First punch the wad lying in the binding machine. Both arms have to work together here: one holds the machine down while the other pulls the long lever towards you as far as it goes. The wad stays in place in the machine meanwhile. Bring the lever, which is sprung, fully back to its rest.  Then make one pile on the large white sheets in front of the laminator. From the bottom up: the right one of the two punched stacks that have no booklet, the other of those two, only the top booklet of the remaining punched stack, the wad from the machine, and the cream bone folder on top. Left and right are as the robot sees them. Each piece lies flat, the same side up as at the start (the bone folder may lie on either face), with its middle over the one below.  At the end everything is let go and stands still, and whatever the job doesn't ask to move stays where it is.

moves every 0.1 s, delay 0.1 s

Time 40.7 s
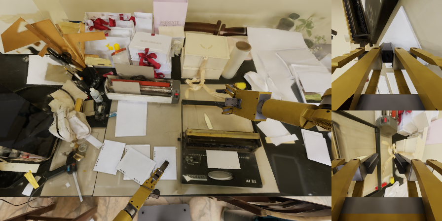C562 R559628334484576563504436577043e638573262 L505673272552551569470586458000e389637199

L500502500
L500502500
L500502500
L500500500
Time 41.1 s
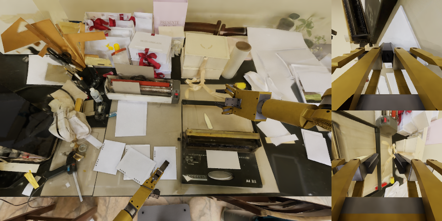C562 R559628334484576563504436577043e638573262 L505674273552551569470586459000e389637199

L500500500
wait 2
L500502500
L500504500
L499503497
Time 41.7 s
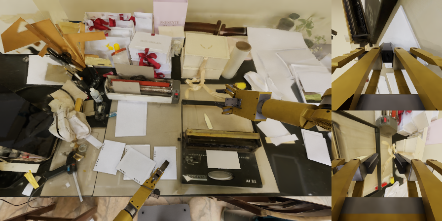C562 R559628334484576563504436577043e638573262 L505674273552551569470586459000e389637198

L499502493
L500502488
L500503485
L500502489
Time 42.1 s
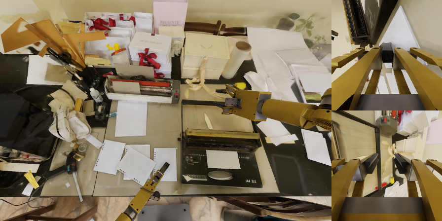C562 R559628334484576563504436577043e638573262 L505674270552550569470587460000e389638197

L500502488
L500502485
L501502488
L500502489
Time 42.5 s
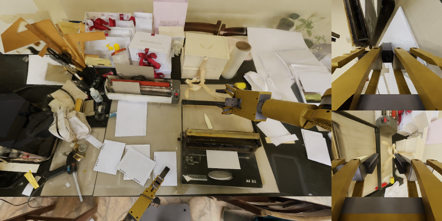C562 R559628334484576563504436577043e638573262 L506674266552550569470587459000e389639194

L500502486
L500503488
L500502488
L500502486
